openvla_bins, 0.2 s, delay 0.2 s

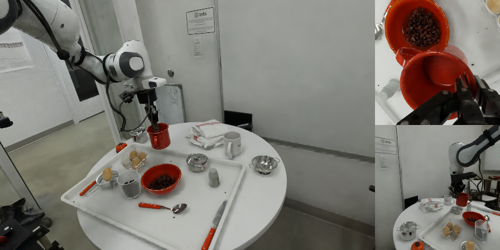R -135 11 873, 20 93 31, -40 -21 89, 9. Camera 585, -13 -89 -43

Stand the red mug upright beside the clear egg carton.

118 133 136 131 152 140 1
